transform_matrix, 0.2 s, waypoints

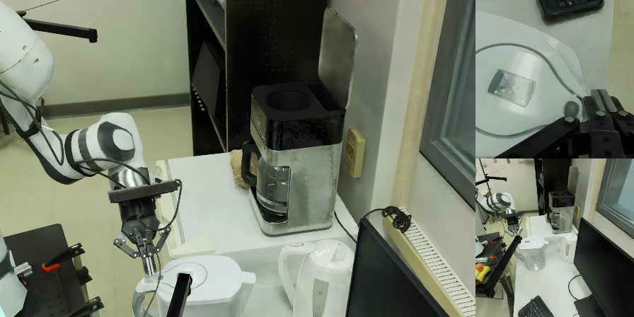R 326 -172 148, -3 -70 -71, -100 4 1, 0. Camera 130 -1089 1005, 34 78 -53, 92 -40 0
matrix: -0.027 -0.999 -0.034 0.326 -0.710 0.043 -0.703 -0.172 0.704 0.005 -0.710 0.148; gripper: 0.000

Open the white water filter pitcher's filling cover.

matrix: -0.024 -0.999 -0.032 0.329 -0.709 0.040 -0.704 -0.173 0.705 0.006 -0.709 0.146
